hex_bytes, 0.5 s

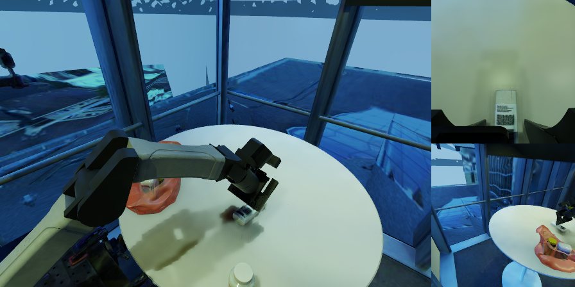R 126 507 456, 46 77 45, 70 0 -71, 67. Camera 553, 2 54 84, 100 -4 0

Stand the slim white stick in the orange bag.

71D7F68BA80F7C380D192
